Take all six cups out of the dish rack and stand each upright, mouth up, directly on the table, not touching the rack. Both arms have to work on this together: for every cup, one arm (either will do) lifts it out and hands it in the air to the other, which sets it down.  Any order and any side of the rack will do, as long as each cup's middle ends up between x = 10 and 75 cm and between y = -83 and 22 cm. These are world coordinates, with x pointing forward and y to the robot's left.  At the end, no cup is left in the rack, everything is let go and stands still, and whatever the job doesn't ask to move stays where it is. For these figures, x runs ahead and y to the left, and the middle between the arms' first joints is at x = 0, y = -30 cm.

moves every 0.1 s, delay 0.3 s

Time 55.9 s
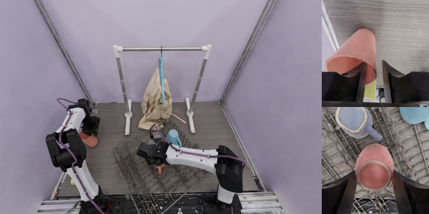C547 R497691325498584554599494513066 L392689361493598517600506505031

R496433497499500513490 L505444497504501491500
R499438498499500521490 L517454489502501483500
R501438499499501527490 L529464482500502477500
R500445503500501530490 L542474478498503474500
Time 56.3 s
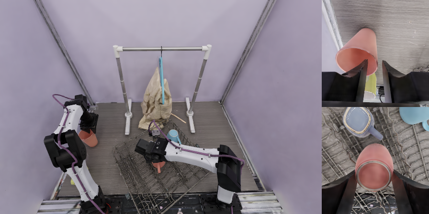C547 R495684325497586551599495514066 L391678363495597522600504506031

R496457503500500530490 L551476478499503474500
R492471504500498526490 L547476482500502478500
R488475506500498526490 L549473482502501479500
R486473507501498528490 L551475480501500478500
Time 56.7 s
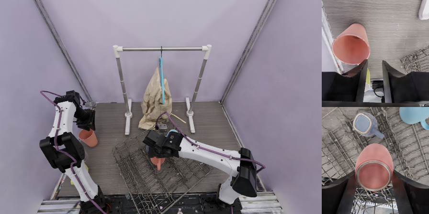C547 R498671325481585548598517510066 L398671360515596522598483506031

R485468507502498528490 L551480480499500478500
R484462508504498530490 L554480481499501477500
R482459509505498532490 L555479482499500477500
R482461509505498531490 L552480482498500478500
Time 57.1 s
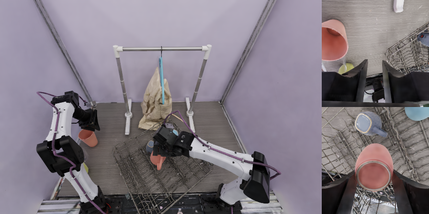C547 R500672326469584544595531507066 L409665356531591526594467505031

R483460510504498532490 L553477482499500477500
R482457510504498533490 L553476483499500476500
R481456510504499532490 L550478483499500477500
R481454509505499533490 L551476485499501477500
